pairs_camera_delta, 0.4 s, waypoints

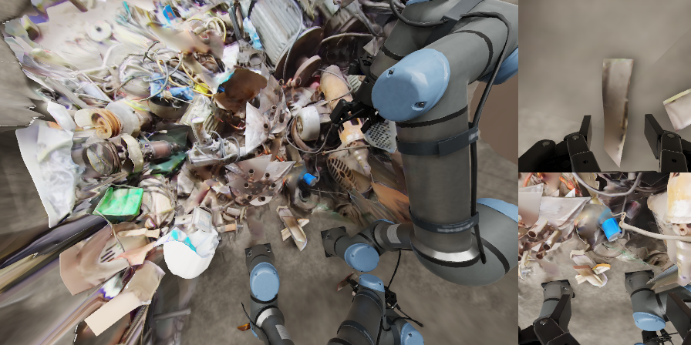R 270 -123 513, -5 53 85, 100 -4 9, 88. L 475 579 861, -9 8 99, 58 82 -1, 52. Camera 913, 9 -8 -99

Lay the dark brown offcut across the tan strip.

R: position x=+0 y=+0 z=+0 rotation rx=+0.0 ry=+0.0 rz=+0.0 | L: position x=-3 y=+3 z=+36 grip=-1
